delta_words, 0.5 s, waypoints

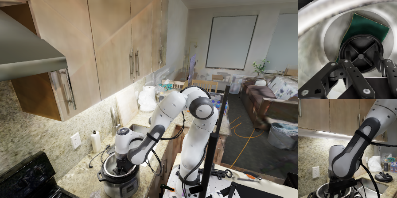R -175 804 666, -10 99 7, -56 0 -83, 41. Camera 1081, 0 39 92, 100 0 0

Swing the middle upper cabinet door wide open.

R right 9 up 138 away 9 tipaway 1 ccw 1 tipleft 2 close 1
